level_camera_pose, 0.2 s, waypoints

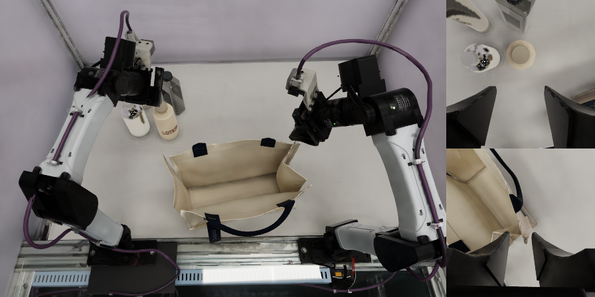R 154 623 402, -69 65 32, 44 2 90, 34. L -230 688 561, 14 76 64, 98 0 -22, 65. Camera 946, -2 87 49, 100 3 0
R538656351431565532544502590034 L442672390514576564598500478065

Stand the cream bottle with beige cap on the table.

R540655353434563539551501586035 L442668388516571568598500478065
